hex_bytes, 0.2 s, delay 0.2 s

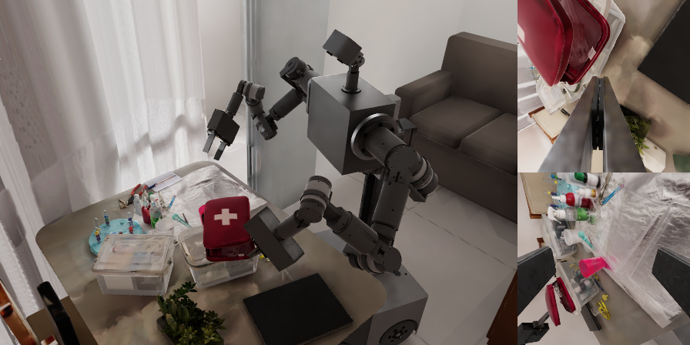R -187 943 1516, -40 67 -63, 36 74 57, 86. L -15 900 912, -45 81 38, 62 59 -52, 0. Camera 1120, 0 56 83, 100 0 0

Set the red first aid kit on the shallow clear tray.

80080080080080080000082E7899716D07F27FBFFF
